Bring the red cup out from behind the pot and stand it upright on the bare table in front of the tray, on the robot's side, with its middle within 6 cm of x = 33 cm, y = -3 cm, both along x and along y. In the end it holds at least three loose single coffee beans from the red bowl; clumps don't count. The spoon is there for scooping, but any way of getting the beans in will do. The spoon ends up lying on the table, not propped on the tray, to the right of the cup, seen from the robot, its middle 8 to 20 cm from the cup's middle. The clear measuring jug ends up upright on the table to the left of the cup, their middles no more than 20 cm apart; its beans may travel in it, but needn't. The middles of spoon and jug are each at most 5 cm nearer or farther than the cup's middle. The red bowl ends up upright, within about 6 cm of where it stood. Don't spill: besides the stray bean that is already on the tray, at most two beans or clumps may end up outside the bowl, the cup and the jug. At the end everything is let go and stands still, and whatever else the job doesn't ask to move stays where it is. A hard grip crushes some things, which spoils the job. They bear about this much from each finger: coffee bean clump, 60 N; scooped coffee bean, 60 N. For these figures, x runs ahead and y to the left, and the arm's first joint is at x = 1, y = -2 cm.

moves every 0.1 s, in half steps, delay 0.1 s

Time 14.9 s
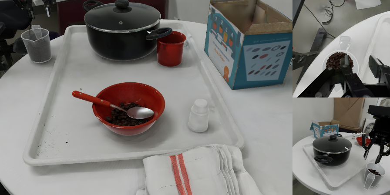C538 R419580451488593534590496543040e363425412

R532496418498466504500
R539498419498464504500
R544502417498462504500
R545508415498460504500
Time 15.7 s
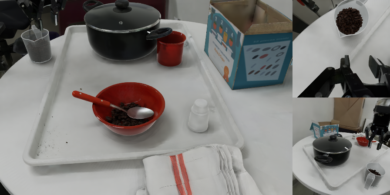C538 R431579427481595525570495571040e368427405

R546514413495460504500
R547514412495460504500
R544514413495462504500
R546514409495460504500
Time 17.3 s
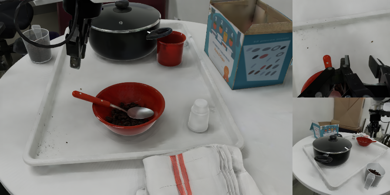C538 R461580381476597504506497600040e385440392

R517516448494484506500
R511514454494488506500
R509512457494492506500
R506512458494492506500
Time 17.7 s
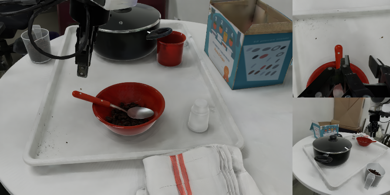C538 R466582375477597503499497600040e388443390

R505512457494492508500
R502512458494494508500
R503512461494494508500
R503512461494494506500
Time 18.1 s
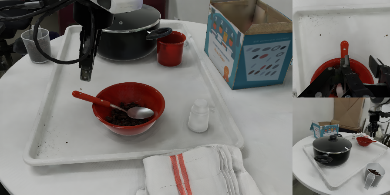C538 R468582373477597502497497600040e390445389

R501512464494494506500
R496512469494494506500
R492510473494496508500
R491508475494496508500
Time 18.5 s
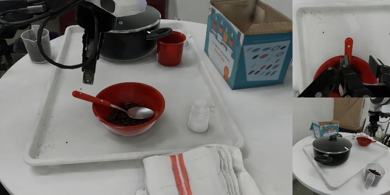C538 R469583371477597502496497600040e390446389

R490508476494496508500
R492506477492496507500
R493506483494498506500
R497506489
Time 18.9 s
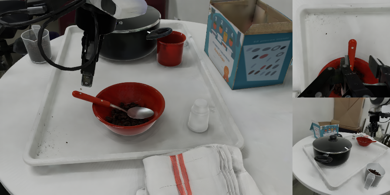C538 R468583369475597500495498600040e391447388

R497504496
R500500500
hold
R501498503
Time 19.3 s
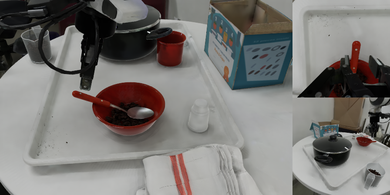C538 R468584368474596499494499600040e392448388

hold
hold
hold
hold
hold
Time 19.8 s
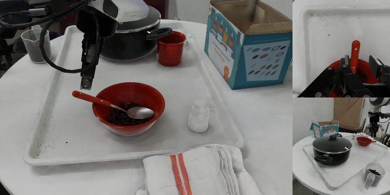C538 R468584368473596499494500600040e392448389

hold
R493512501
R488528501501498498500
R482542500
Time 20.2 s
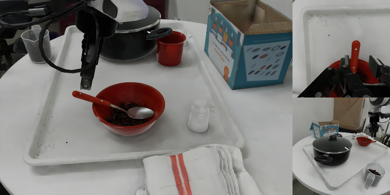C538 R467584368473596499495500600040e392448388

R480554499
R484554496499496497500
R488548496
R492536498
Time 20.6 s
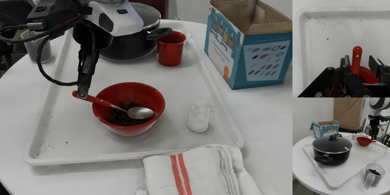C538 R465591368472596499494500600040e394450388

R496528500
R498518499
R500510500
R501506498
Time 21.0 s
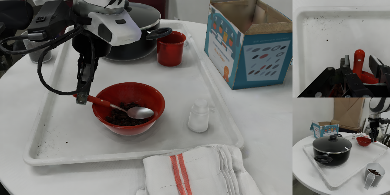C538 R464594368472596499494500600040e395451387

R501506498
R501506498500498496460
R500506500500498496460
R498504499500498496463
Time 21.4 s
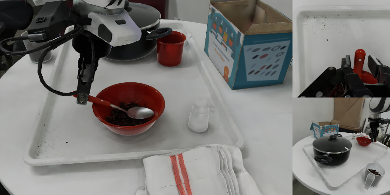C538 R464594367473596498494500600026e395451387

R497504501501498498474
R497500501501498498483
R498500499501500498483
R498500499501500498483
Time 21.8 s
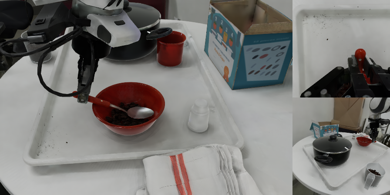C538 R464595367474596498493500600017e395451387

hold
hold
hold
hold
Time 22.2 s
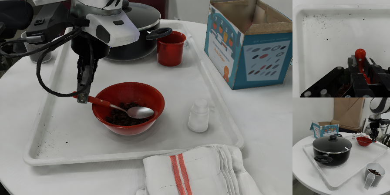C538 R464595367474597498493500600017e394451387

R496484500
R491470500502502496490
R486446501501508489490
R480424503501512485490
R477410506501516480490
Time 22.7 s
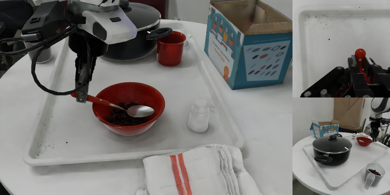C538 R464592366477597498494501600017e392449387

R474404511503520477490
R478428516502516483490
R482452517503512490490
R488474518502508496490
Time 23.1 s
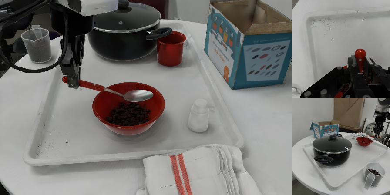C538 R461581365487599499500501600017e384440389

R497488519503508499490
R502494517503508499490
R503494515503506499490
R505492512
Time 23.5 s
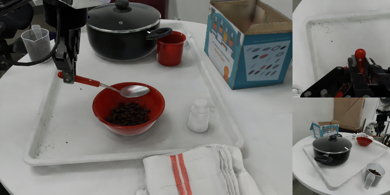C538 R460580366487599499502501600017e382438389

R503492506
R501494503
R500496500
hold
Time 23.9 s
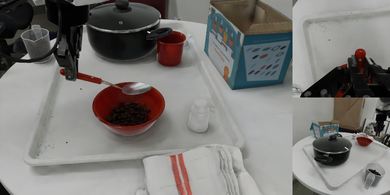C538 R461580367488599500503500600017e381438389

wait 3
R486504506500510500490
R474508511497518496490
R457514518495532493490
R448516522492540489490
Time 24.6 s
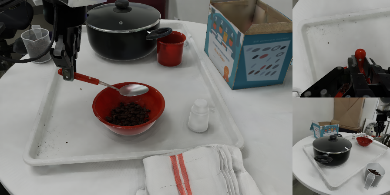C538 R459580368488599501509500600017e381437390

R437518525491546486490
R431518527490550485490
R429516528490552485490
R428514529490552485490
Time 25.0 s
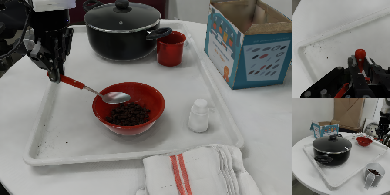C538 R449585372494600499535503594017e377434392

R430512529490552485490
R430512529488552484490
R431512527488552484490
R431512527487552486490
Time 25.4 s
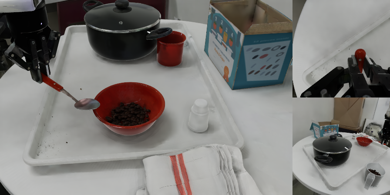C538 R440588377499600497557504582017e375432396

R434512526488552484490
R436512527488550484490
R438514528490550485490
R439516529490548485490
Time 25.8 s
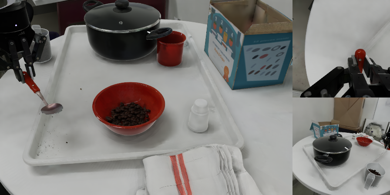C538 R429591381503600491578504563017e374430402

R446526525491542486490
R451538519490534488490
R461556509491524491490
R471564498491514495490
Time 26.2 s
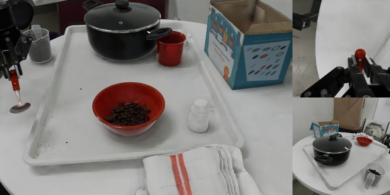C538 R418594387506599488590500544017e375431410

R486560492493508496490
R495558493493502496490
R501552494495500497490
R504548493
